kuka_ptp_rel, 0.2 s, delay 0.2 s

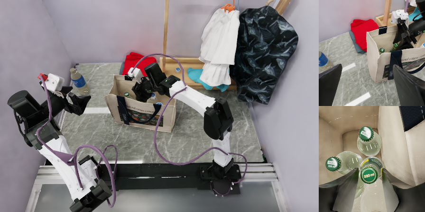R joints 42 115 100 -27 -20 -18, 358 98 187, 26 74 -62, 94 -34 0, 43. L joints 39 46 69 -42 65 17, 228 306 394, 88 -45 -14, -45 -89 0, 87. Camera -175 13 970, 51 -2 -86, -1 -100 2

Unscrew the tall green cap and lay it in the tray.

R: PTP_REL {A1 0.06, A2 -0.06, A3 0.25, A4 -0.41, A5 -0.03, A6 -0.04}
R: GRIP(0.0)
L: GRIP(86.7)
